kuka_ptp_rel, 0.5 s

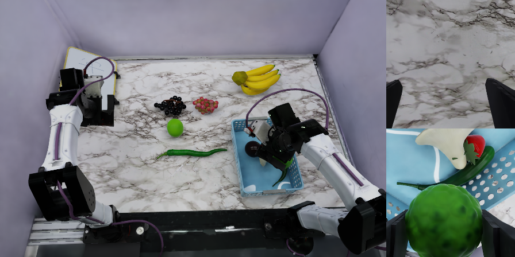R joints 19 70 56 -62 2 -37, 211 -263 123, 24 4 -97, 80 -57 18, 68. L joints 10 87 80 -56 6 10, 333 355 173, 46 -2 -89, -3 -100 1, 89. Camera -145 47 964, 49 -2 -87, -3 -100 0

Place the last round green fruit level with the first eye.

R: PTP_REL {A1 -0.06, A2 0.21, A3 0.11, A4 -0.09, A5 -0.03, A6 -0.05}
R: GRIP(27.0)
L: GRIP(89.2)
